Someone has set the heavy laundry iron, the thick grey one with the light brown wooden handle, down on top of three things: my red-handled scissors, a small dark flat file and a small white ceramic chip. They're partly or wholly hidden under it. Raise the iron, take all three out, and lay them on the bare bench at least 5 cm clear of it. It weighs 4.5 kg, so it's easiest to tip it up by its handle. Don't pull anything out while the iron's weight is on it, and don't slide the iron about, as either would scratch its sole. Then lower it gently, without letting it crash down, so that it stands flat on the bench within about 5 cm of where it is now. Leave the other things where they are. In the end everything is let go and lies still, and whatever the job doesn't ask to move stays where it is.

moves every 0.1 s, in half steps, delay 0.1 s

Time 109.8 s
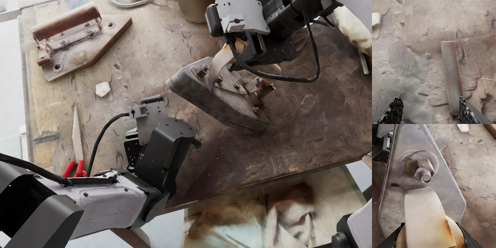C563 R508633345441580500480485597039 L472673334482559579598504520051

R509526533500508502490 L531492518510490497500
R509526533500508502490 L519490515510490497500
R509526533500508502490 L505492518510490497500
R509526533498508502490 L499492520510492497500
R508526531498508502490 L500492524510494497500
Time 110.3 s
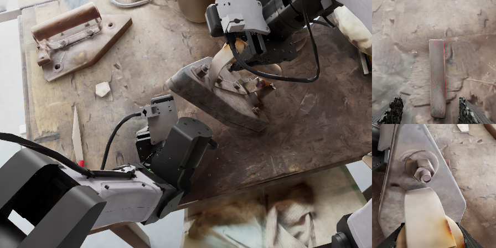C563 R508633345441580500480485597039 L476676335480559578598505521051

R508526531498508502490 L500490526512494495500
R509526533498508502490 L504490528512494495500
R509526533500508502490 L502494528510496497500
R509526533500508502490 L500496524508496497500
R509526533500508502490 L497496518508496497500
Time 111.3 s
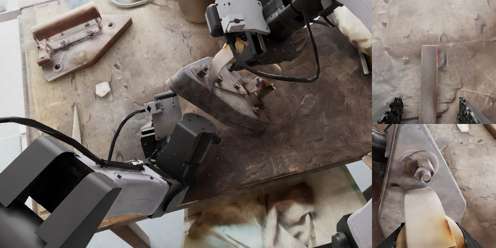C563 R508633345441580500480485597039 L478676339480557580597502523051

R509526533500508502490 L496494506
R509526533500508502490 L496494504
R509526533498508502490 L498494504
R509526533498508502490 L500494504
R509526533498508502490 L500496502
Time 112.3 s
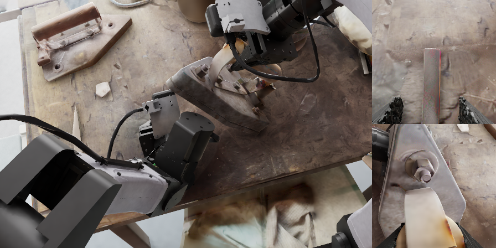C563 R508633345441581500480485597039 L477676339479556580597501524051

R508526531498508502490
R509526533498508502490
R509526533500508502490
R509526533500508502490 L498504502500502500489
R509526533500508502490 L498508506500502500489
R509526533498508502490 L498510506500502502460
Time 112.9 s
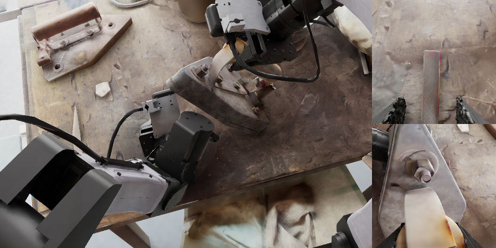C563 R508633345441581500480485597039 L477676340479555581597501524040

R508526531498508502490 L498510502498502502460
R508526531498508502490 L502506500498502500481
R509526533498508502490 L502506498496502500486
R509526533500508502490 L502506498496502500486
R509526533500508502490 L502506498496502500486
R509526533498508502490 L496482496
R508526531498508502490 L490458497
R509526533498508502490 L466446507496508500490
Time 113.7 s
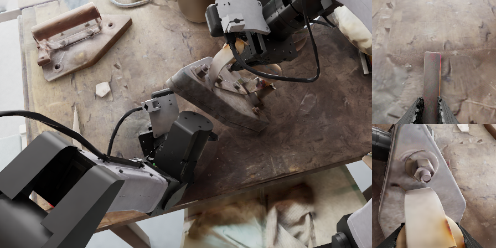C563 R508633345441581500480485597039 L476676340478555581597502525015

R509526533500508502490 L445436520498516500490
R509526533500508502490 L444444524500518498490
R509526533500508502490 L450466532498526500490
R509526533498508502490 L467476545500532500490
R508526531498508502490 L476472552502534498490
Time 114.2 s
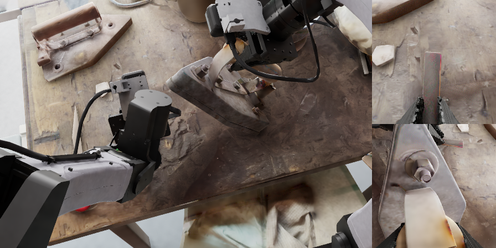C563 R508633345441581500480485597039 L462669347482558579598503520015

R508526531498508502490 L491470571506536496490
R509526533498508502490 L511470589510538495490
R509526533500508502490 L521476597510538495490
R509526533500508502490 L524494582508534495490
R509526533498508502490 L525502566508530495490
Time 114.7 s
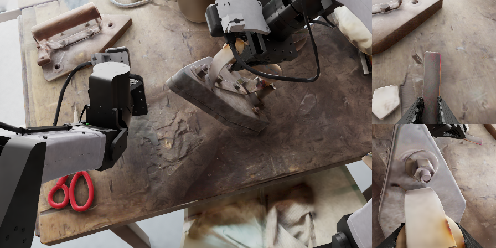C563 R508633345441581500480485597039 L456669361493559581600503506015

R508526531498508502490 L524504554508526495490
R509526533498508502490 L524498548510522495490
R509526533500508502490 L521486539512518495490
R509526533500508502490 L518482531512514493490
R509526533500508502490 L518486523512510493490
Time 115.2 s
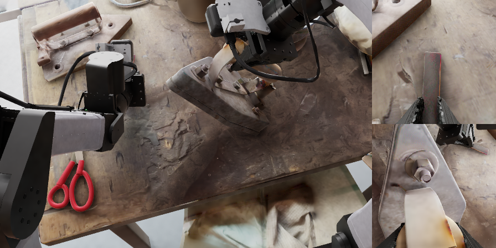C563 R508633345441581500480485597039 L457674367500560580600503498015

R508526531498508502490 L516490521512508495490
R508526531498508502490 L515494519512508495490
R508526531498508502490 L515496517510508495490
R509526533498508502490 L513500515508506495490
R509526533498508502490 L513502513506506496490
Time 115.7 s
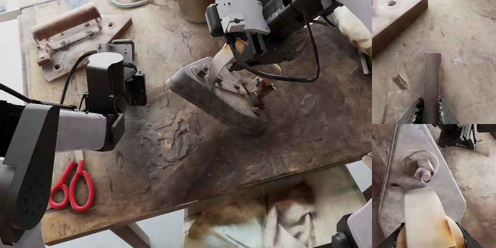C563 R508633345441581500480485597039 L458676369501558582600502497015

R509526533500508502490 L513500509504506496490
R509526533500508502490 L512500505504506496490
R509526533498508502490 L512500503502506496490
R509526533498508502490 L512500503502506496490
R509526533498508502490 L512500503502506496490
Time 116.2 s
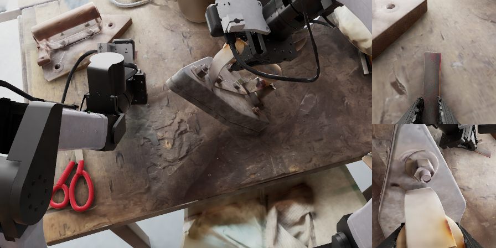C563 R508633345441581500480485597039 L458676369501557582600502497015

R509526533500508502490 L510500503502506496490
R509526533500508502490 L508498501
R509526533500508502490 L506498502
R508526531498508502490 L504498500
R508526531498508502490
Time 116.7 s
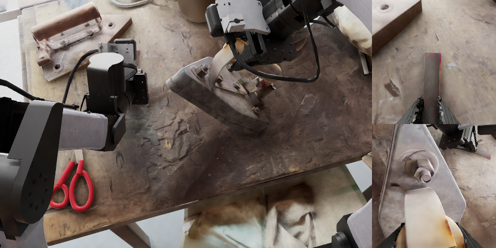C563 R508633345441581500480485597039 L459676370505556583600500494015

R508526531498508502490
R509526533498508502490
R509526533500508502490
R509526533500508502490 L498498500500500502522
R509526533498508502490 L498498500500500502522
R509526533498508502490 L498498500500500502517
R509526533498508502490
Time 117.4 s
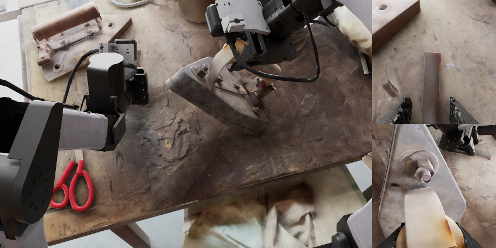C563 R508633345441581500480485597039 L459676370505556583600501494036

R509526533500508502490
R507526534500508502490
R494516531506506504490 L499476490
R482506527513504507490 L499452480
R459494521517500513490 L482432467498500500500
R437482517521498518490 L467414456498504500500
R423472514524496524490 L456420451496506500500
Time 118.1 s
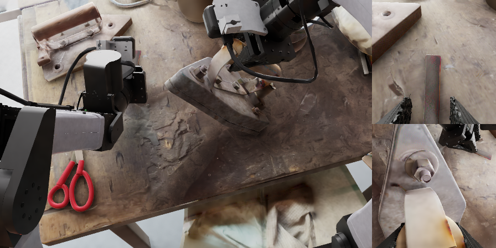C563 R506633344443582501480484597039 L458668368505555583600501493036

R419480520524496522490 L446442446490508501500
R416486526525496518490 L447462438484512501500
R412492533525498516490 L449472434480514501500
R410492533527498514490 L447474434482516501500
R410492535527500512490 L445476434482518501500
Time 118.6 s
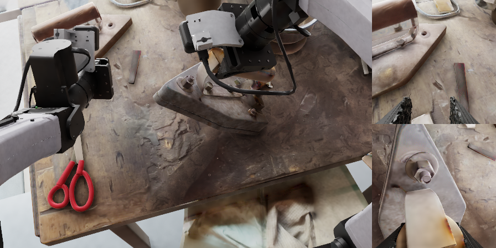C563 R500635341453588505476482595039 L443655361506557582600501491036

R411490539527502512490 L447480434482518501500
R412492537529504512490 L447484434482520499500
R412492537529504510490 L449482436484522499500
R414492536529504510490 L450476442486522499500
R412498535530506504490 L456468449490520499500
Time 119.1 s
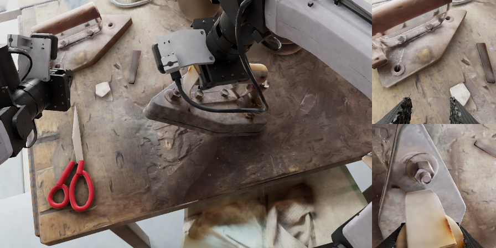C563 R494638338465593511473479594039 L427653352510565576599501486036

R412504535532508498490 L463460457492520499500
R414508534534508493490 L487468467496518498500
R421508538534510493490 L506476475498516496500
R429506541534512495490 L521482480498512496500
R433504543532514498490 L519482485500508496500
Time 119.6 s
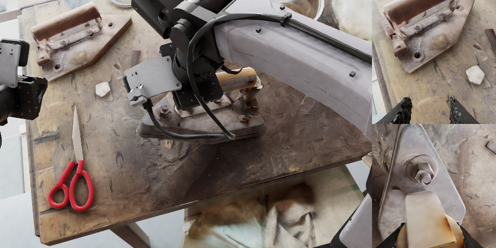C563 R486644334482597518466476591039 L420650348515567572598501479036

R437502543532512498490 L515478489502506496500
R443504544532512496490 L513476491502506498500
R449504544532512496490 L510480493
R455504545532512496490 L506488496
R461502545530512496490 L504496498
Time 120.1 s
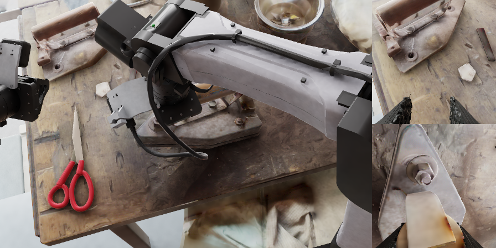C563 R482649332495597524463476590039 L422648346517567572597500477036

R467504545530512494490
R471502544530512494490
R475502544529510492490
R481502544531510490490
R485502543531510488490
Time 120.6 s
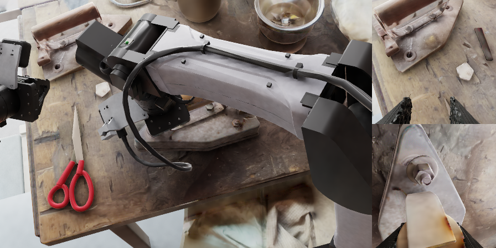C563 R479652332503596528462475589039 L422648346518567572597499476036

R487504539527508488490
R489504537525506490490
R489502537525506492490
R491504535523506492490
R492506533521504490490
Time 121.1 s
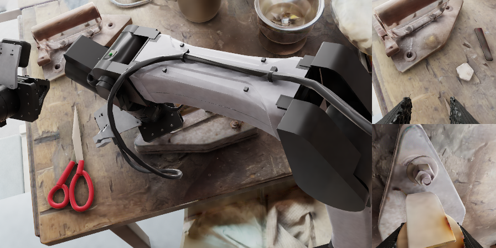C563 R478655331508595530461475589039 L422648346518567572597499476036

R494508531519504491490
R496510528517504491490
R498508528517504491490
R498506528518504493490
R500504528518504493490
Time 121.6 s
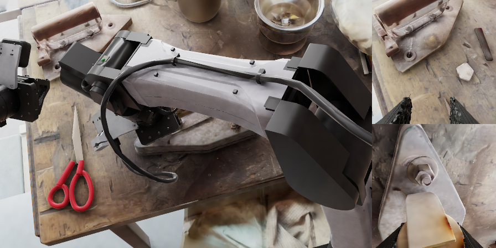C563 R477656331510595531461475589039 L422648346518567572597499476036

R500504528518504493490
R500504528518504493490
R500504528518504493490
R500504528516502493490
R500504526516502493490
R502504526516502495490
R502504526516502495490
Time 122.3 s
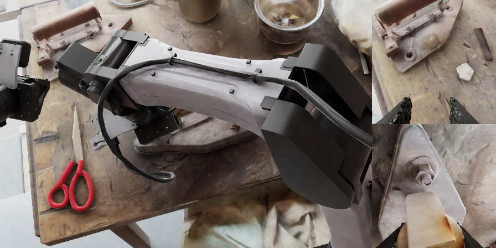C563 R477656331511595531461476589039 L422648346518567572597499476036

R504504524516500495490
R504504524516500495490
R498526504504498494490
R495548482492496495490
R494556476488496495490
R494554476488496495536
R494554476488496495536
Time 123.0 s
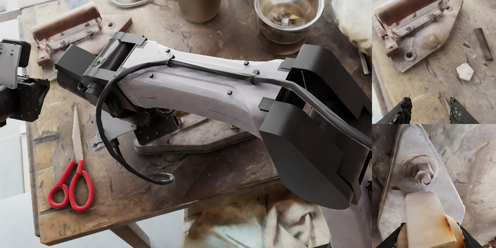C563 R477656332512593534461473588044 L422648346518567572597499476036

R494554474484496497530
R498562452470494496500
R504566444465494495500
R504566444465494495500
R504562444465494495500
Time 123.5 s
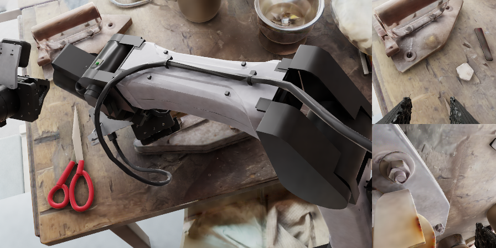C563 R476656336513590541462466586074 L422648346518567572597499476036

R504524442468496498511
R500482442470498504511
R494428440477498508505
R487382439481500513500
R488374441483502515500
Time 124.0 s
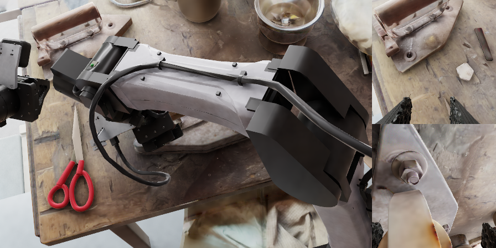C563 R475652334515591539460470586084 L422648346518567572597499476036

R500384440483502511500
R514422445481502507500
R518452449480502505500
R519474452480502505500
R511478457481500507500
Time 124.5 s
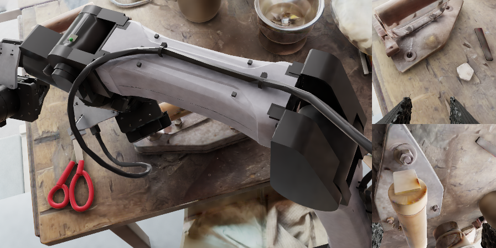C563 R474640332514591539461469587084 L422648346518567572597500477036

R505476460483500509500
R503476460483500511500
R499478464485500513500
R496482470487500513500
R492492477489500509500
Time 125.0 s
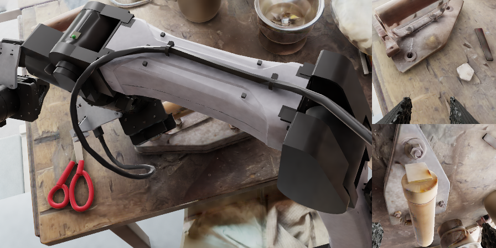C563 R476637328512593536462471588084 L422648346518567572597500477036

R491504485490500505500
R493510492492500503500
R496512496
R498510500
R498508504
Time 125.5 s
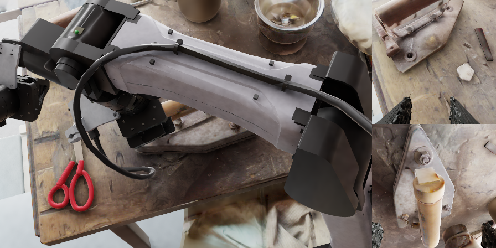C563 R475636326509595531463474589084 L422648346518567572597500477036

R500508504
R500508504
R498508504
R500508504
R498508504
R498508504
R498508502
R498508502
R498506502
R498506502
R500506502
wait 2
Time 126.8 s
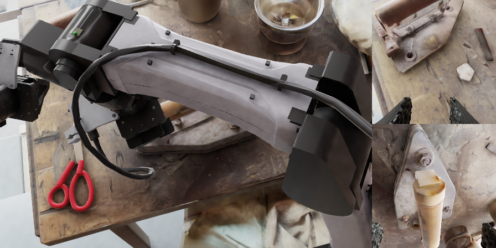C563 R474637326509595531463474589084 L422648346518567572597500477036

hold
hold
hold
hold
hold
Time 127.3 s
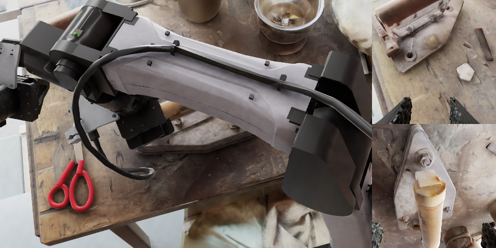C563 R474638326510595531463475589084 L422648346518567572597500477036

hold
hold
hold
hold
hold
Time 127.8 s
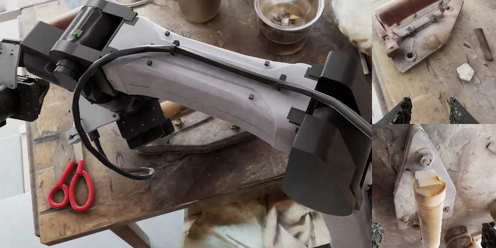C563 R474638326510595531463474589084 L422648346518567572597500477036

hold
hold
hold
hold
hold
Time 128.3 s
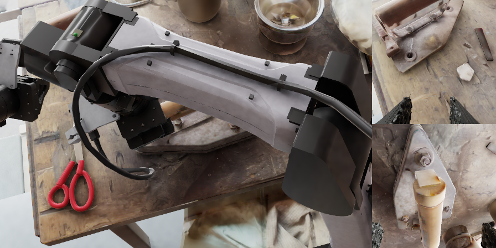C563 R474638326510594531463474589084 L422648346518567572597500477036

done
